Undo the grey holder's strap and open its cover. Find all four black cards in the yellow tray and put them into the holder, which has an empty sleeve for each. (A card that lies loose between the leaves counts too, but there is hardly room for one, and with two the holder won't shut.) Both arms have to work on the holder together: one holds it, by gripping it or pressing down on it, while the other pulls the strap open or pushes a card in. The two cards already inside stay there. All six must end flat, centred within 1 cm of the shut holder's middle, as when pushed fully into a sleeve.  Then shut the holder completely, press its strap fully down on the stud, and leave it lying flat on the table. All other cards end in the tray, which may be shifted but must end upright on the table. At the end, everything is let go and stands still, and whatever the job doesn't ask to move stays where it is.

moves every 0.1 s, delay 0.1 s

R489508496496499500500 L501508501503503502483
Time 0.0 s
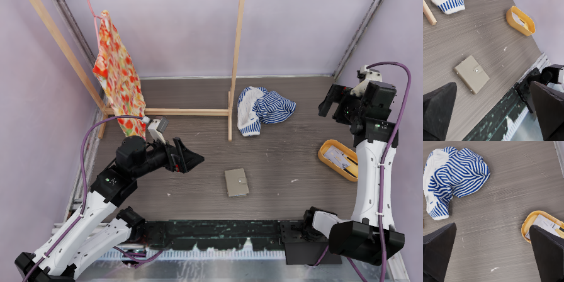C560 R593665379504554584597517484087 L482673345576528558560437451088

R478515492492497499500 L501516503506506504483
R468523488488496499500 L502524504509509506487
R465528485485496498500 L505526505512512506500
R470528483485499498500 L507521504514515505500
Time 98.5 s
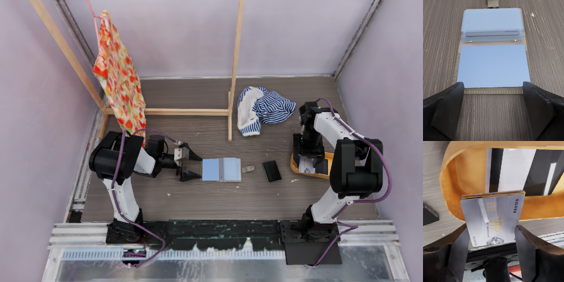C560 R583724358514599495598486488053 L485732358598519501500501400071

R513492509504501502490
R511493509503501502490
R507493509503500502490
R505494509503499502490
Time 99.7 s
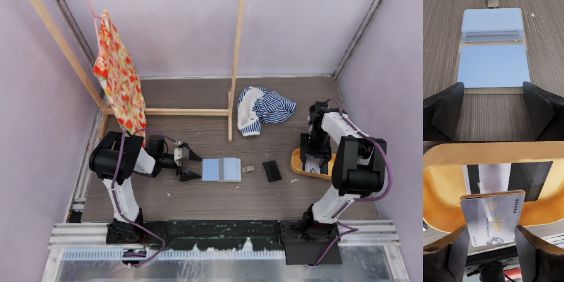C560 R590726359513599495598486483053 L485732358598519501500501400071

R499493506502498502490
R499494506503499502490
R498495505502499502490
R498497502
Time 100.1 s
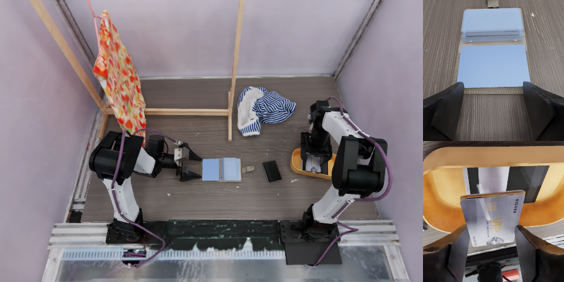C560 R590725360513599496598487484053 L485732358598519501500501400071

R498497501
R498498500
R499498500
hold
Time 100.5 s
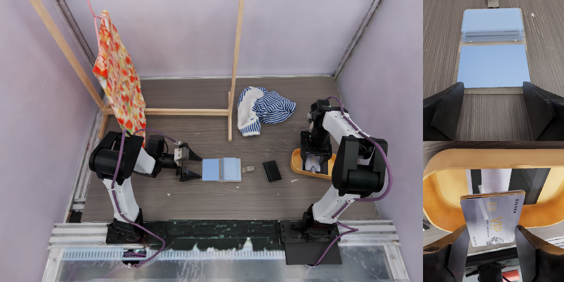C560 R590725361512599497598488485053 L485732358598519501500501400071

hold
hold
hold
hold
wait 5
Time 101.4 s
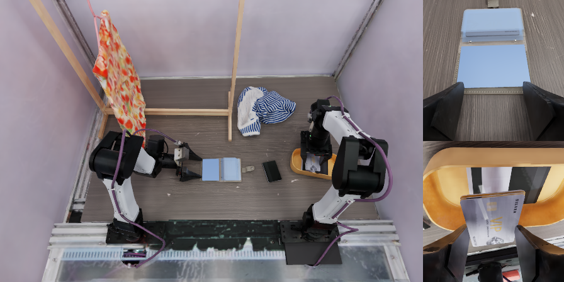C560 R590724361511599497598488485053 L485732358598519501500501400071

hold
R501501500500502500490
R502502500500503500490
R502503500500504500490
R502505501500505500490
R501509501500505500490
R501512501500505500490
R501519500500504500490
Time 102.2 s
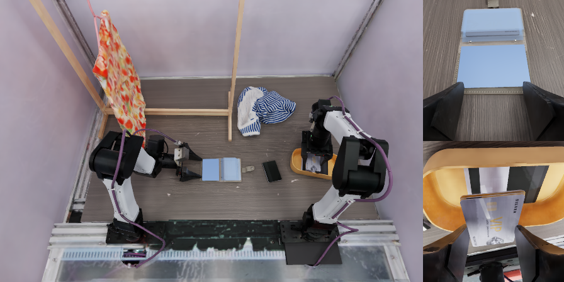C560 R591724361511599497598488483053 L485732358598519501500501400071

R501525499
R500526498
R499527496497502500490
R500526497497502500490
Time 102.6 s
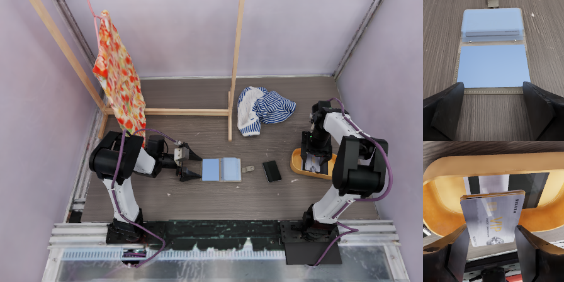C560 R591727362511599499597489481053 L485732358598519501500501400071

R500526497
R499525496
R499522495
R499522496
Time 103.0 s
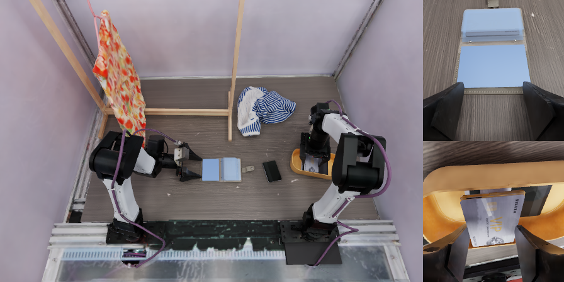C560 R591730362511599499597489480053 L485732358598519501500501400071

R499522495
R500522495497501500490
R499520494497501500490
R499517494497501500490
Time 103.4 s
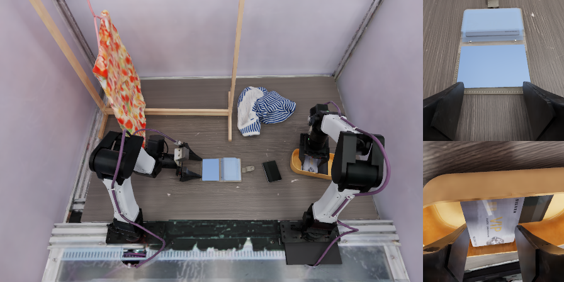C560 R591732363511599499597489480053 L485732358598519501500501400071

R499515494497501500490
R499515493497501500490
R499515492496501500490
R499515492496501500490
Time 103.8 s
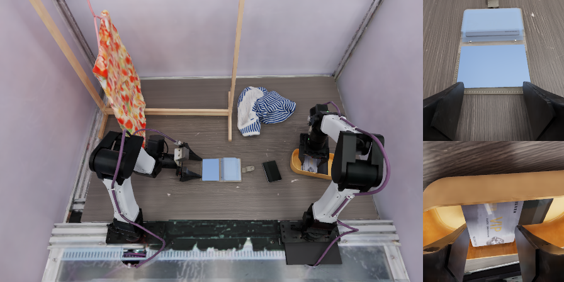C560 R591733363512599500597489480053 L485732358598519501500501400071

R499513493496501500490
R500507496
R500502499
hold
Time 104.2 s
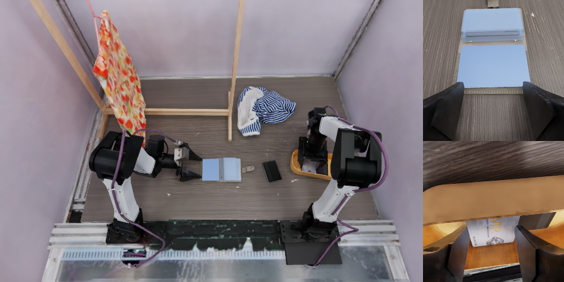C560 R591737361511599496597488480053 L485732358598519501500501400071

R500499499500500500514
R501499499500500500512
R501499499500500500510
hold
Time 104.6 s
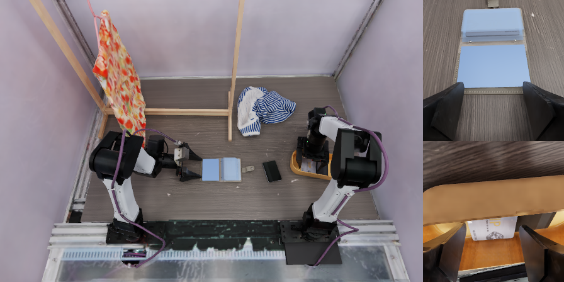C560 R591737361511599496597488479064 L485732358598519501500501400071

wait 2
R501499500501500503500
R501499500502500506500
R500499500502500508500
R499499501503498510500
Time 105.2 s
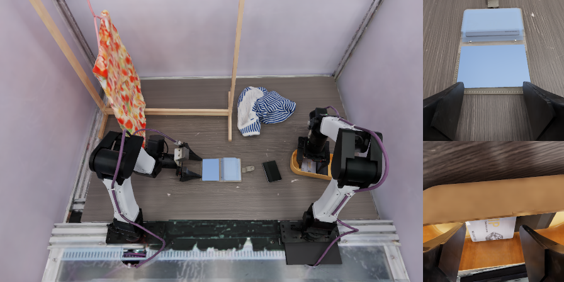C560 R591737361509600496597490477064 L485732358598519501500501400071

R498498502503497508500
R497498503503496506500
R496500503503496504500
R496503503502496503500
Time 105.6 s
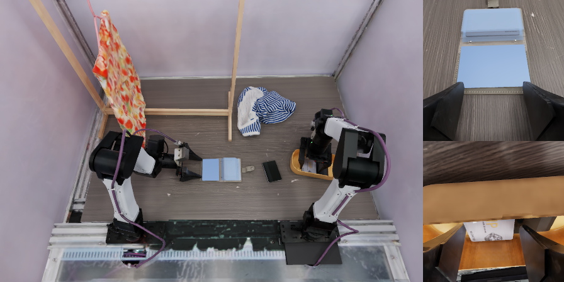C560 R592737360504600496597496476064 L485732358598519501500501400071

R497503503502497502500
R497502503502497502500
R497502503502497502500
R497502503502497502500
R497502503502497502500
R497502503502497502500
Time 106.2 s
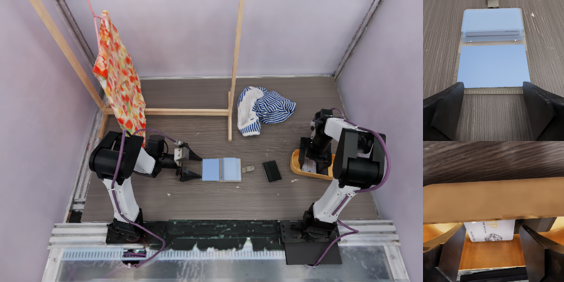C560 R592737360503600497597496477064 L485732358598519501500501400071

R497502503502498502500
R497502503
R498502502
R498502502
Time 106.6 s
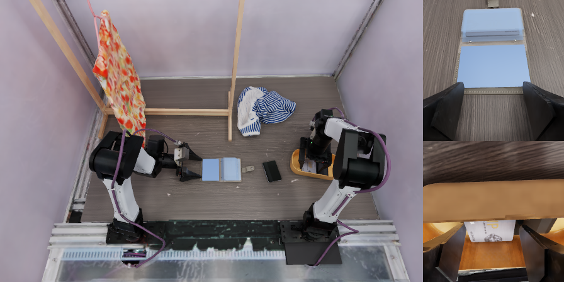C560 R592737361503600498598497479064 L485732358598519501500501400071

R498502502
R498502502
R498502502
R498502502
R498502502
R498502502
R498502502
R498502502
R498502502
R498502502
R498501502
R498501502
R498501502500500501481
R498501502500500501481
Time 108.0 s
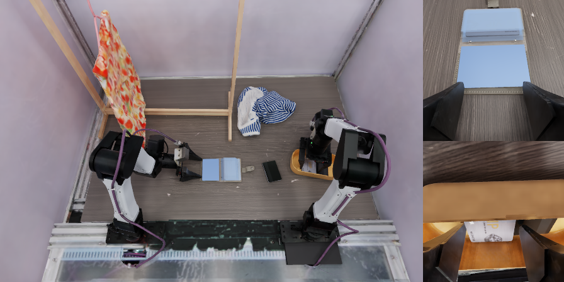C560 R591737361502600498598497479062 L485732358598519501500501400071

R499501502500500501485
R501501501500501500492
R501501501500501500492
R500501501500500500492
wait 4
R500496501
R499492502
R495489502
R492486503
R489486503
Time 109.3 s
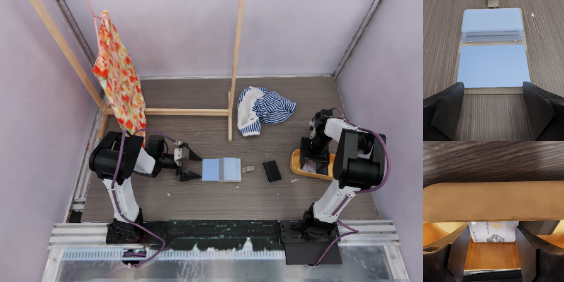C560 R591738361501600499598498479053 L485732358598519501500501400071

R486487503
R488488502
R490490502
R492493501
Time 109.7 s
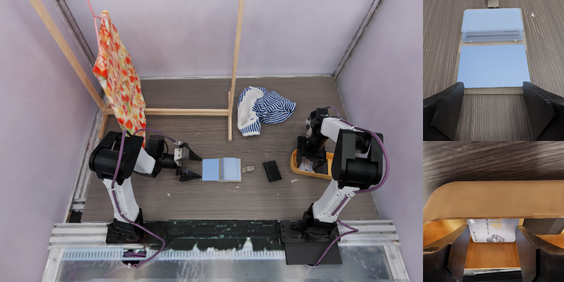C560 R588737362501600499598499481053 L485732358598519501500501400071

R493494501
R495497501
R496499500
R498498500
